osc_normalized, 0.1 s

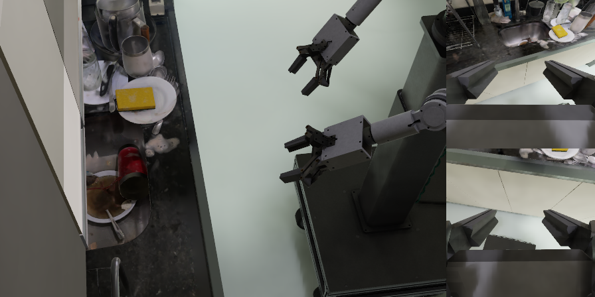R 403 -83 306, 56 13 -82, 21 -98 -1, 74. L 510 243 402, 73 -23 -65, -30 -95 -1, 74. Base. Camera 738 936 1429, -7 -59 -81, -99 12 0

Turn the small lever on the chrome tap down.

[0.000, 0.000, 0.000, 0.000, 0.000, 0.000, -0.98, 0.000, 0.000, 0.000, 0.000, 0.000, 0.000, -0.99, 0.030, -0.010, 0.000]
